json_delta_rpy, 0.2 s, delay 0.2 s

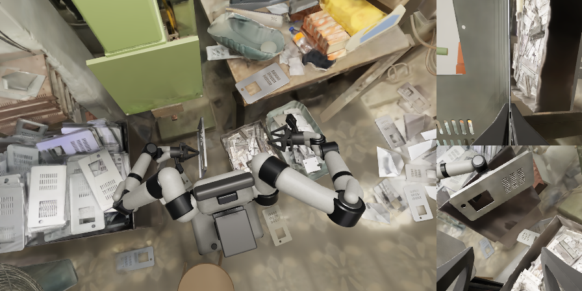R 181 -264 234, 37 83 -41, 69 -54 -48, 61. L 256 61 26, -21 -95 -24, -13 27 -95, 2. Camera -88 42 1302, 27 -7 -96, -26 -97 0

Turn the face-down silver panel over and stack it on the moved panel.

{"right": {"position": {"x": -9.3, "y": 9.1, "z": -2.8}, "rotation": {"roll": 2.2, "pitch": -2.5, "yaw": 3.0}, "grip": 0.69}, "left": {"position": {"x": -2.8, "y": -26.8, "z": 2.5}, "rotation": {"roll": -4.8, "pitch": 1.8, "yaw": 0.7}, "grip": 0.00}}
